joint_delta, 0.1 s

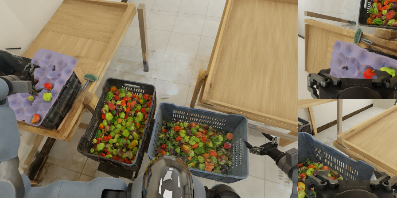R joints -129 50 109 123 51 -34 -51, 304 -442 168, 75 32 -58, 40 -92 2, 103. L joints 60 19 -58 -70 -14 -13 78, 507 614 438, 68 4 -73, -74 7 -67, 103. Camera -5 1 1161, 47 9 -88, 4 -100 -8

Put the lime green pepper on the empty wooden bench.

L469505583530401584499500
